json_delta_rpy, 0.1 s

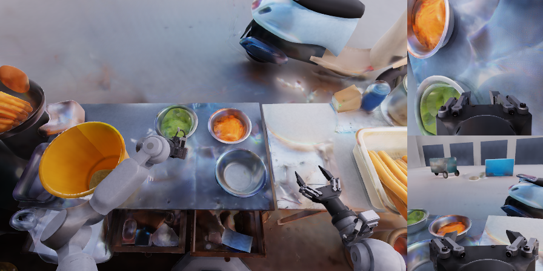R 419 -339 274, 93 24 -28, 24 -97 -2, 90. L 597 139 108, 47 -16 -87, -83 25 -50, 36. Camera 153 1 974, 50 4 -86, 1 -100 -3

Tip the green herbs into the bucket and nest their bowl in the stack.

{"left": {"position": {"x": 6.4, "y": 9.8, "z": 1.3}, "rotation": {"roll": 0.4, "pitch": 1.2, "yaw": 3.5}}}
